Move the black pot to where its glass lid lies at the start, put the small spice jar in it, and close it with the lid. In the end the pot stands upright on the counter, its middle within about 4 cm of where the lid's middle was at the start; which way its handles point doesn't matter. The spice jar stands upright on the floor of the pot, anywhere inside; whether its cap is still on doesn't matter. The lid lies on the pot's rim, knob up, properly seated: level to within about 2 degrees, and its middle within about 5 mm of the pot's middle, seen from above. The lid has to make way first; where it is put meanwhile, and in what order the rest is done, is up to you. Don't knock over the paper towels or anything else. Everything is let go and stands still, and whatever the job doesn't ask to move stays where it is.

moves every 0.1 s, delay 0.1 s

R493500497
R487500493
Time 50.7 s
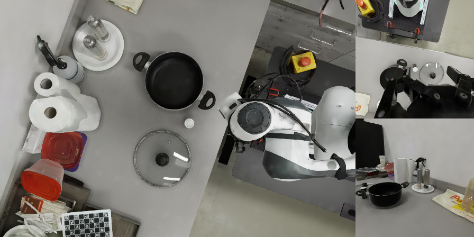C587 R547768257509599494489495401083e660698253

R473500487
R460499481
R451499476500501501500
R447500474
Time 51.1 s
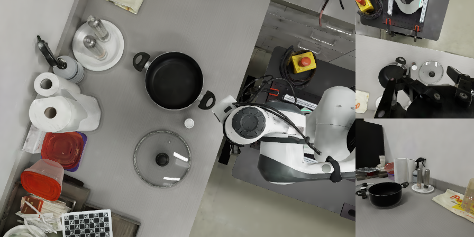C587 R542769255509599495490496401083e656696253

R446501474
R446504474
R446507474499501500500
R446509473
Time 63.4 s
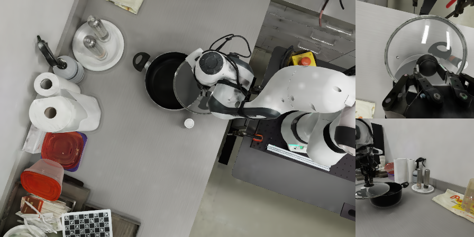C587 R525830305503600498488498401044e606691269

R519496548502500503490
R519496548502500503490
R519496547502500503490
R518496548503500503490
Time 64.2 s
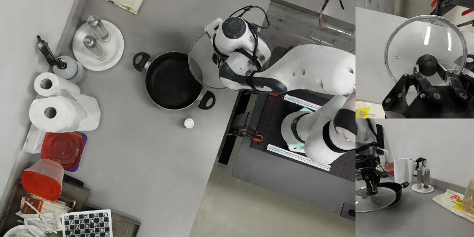C587 R540830330501600498488498401044e609691273

R514498553
R512504549
R510510544
R506524537
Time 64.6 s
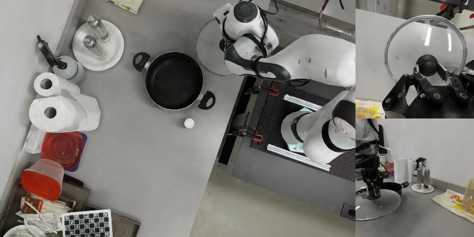C587 R546829342500600499488499401044e609691276

R502535533
R499546528
R498552524
R497554522
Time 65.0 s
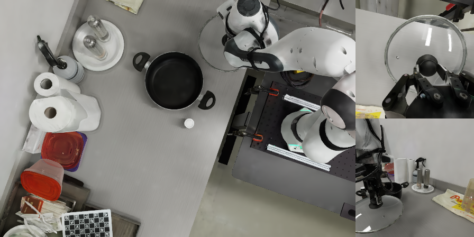C587 R549838347500600498488498401044e604694282

R496539520
R495535518
R493531517
R493529516
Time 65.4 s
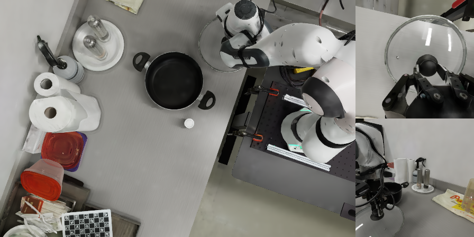C587 R550850349501600498488498401044e595699289

R494527515
R495525514
R495521514
R495514514
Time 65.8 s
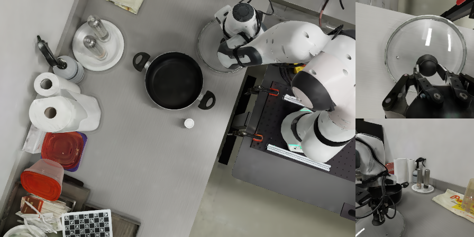C587 R550857349501600498488498401044e591702293

R495512513
R495511513
R495512512
R495513512
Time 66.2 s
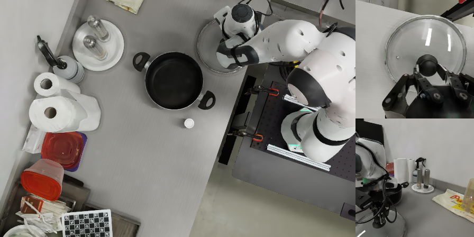C587 R550860350501600498488498401044e589704295

R496514512
R496511512
R496508511
R496505511
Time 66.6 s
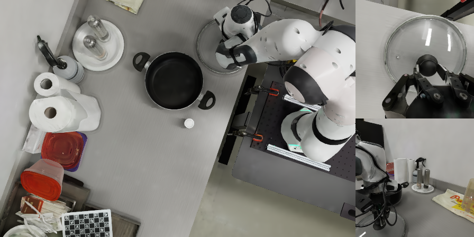C587 R550862350501600498488498401044e587706297

R496504511
R496503511
R496503511
R497503509
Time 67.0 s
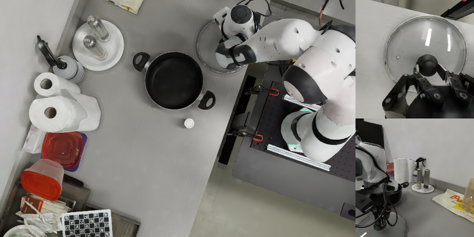C587 R549863351501600499488499401044e587706297

R498503506
R499502503
hold
hold
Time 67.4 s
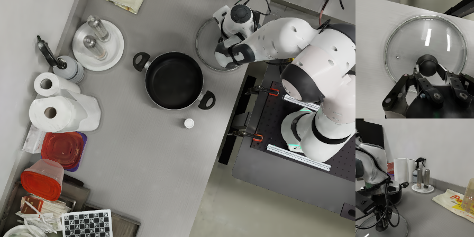C587 R549864353500600500488500401044e586707298

hold
hold
R500500500500500500522
R500500500500500500522
R500500500500500500522
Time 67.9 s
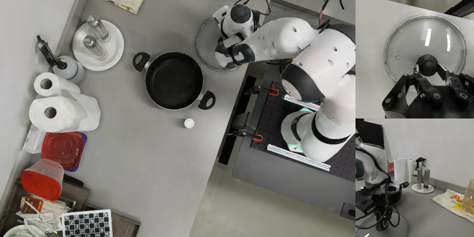C587 R548864353500600500488500401048e586707298

R501501498499500499515
R503501496499500499506
R503502496
R503502496
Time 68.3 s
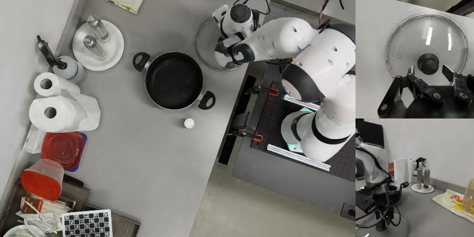C587 R548863354499600501488501401066e586707298

R503502496
R503502496
R503501497
R502501498
hold
R500492499
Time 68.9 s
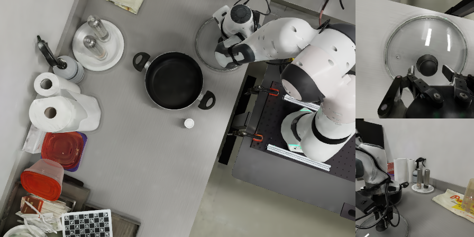C587 R548864353500600500488500401066e586707298

R500484500
R498469499500500500488
R496456499500501500488
R482445493500504500491
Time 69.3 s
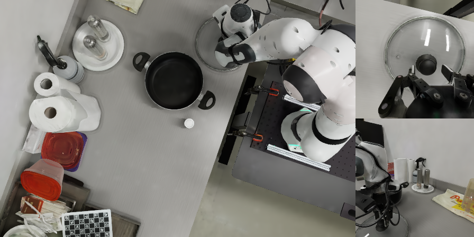C587 R548861353500600499488499401059e588705296

R470440486500507500500
R460450481501508500500
R456464480501508500500
R457477481501508499500
